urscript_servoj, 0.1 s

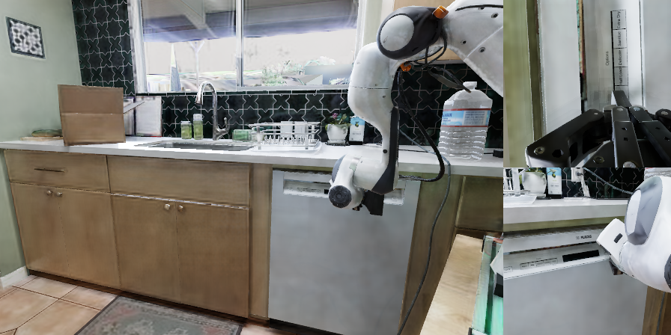R joints 3 41 -12 -128 -103 114 80, 471 -305 -142, 16 -96 -23, -6 22 -97, 0. Camera 89 737 181, 68 -70 -21, -71 -70 1
servoj([0.0596, 0.7188, -0.2149, -2.2367, -1.7933, 1.9845, 1.3885])
rq_move(255)

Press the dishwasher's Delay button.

servoj([0.0318, 0.6978, -0.2204, -2.2591, -1.8213, 2.0399, 1.4225])
